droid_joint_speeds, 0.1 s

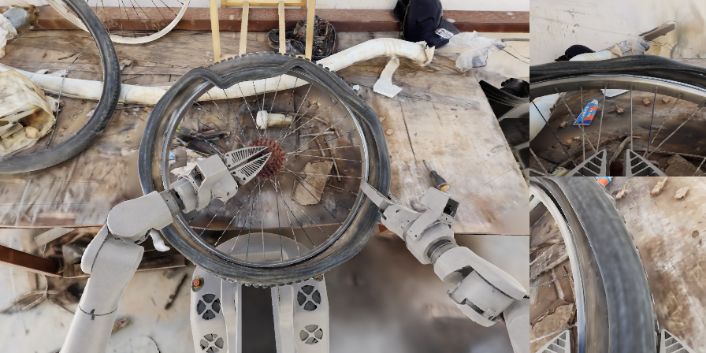R joints -109 -35 35 -136 98 -44 -36, 319 -346 86, 78 11 -62, -23 -86 -45, 60. L joints 69 25 13 -124 -7 34 -41, 405 -50 179, 54 -79 -28, -84 -51 -17, 10. Base. Camera 80 -29 760, 41 -3 -91, -8 -100 0

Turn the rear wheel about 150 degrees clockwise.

[-0.60, 0.93, -0.54, -0.82, -0.79, 0.61, -0.32, 0.54, 0.00, 0.00, 0.00, 0.00, 0.00, 0.00, 0.00, 0.98, 0.000, 0.000, 0.00]
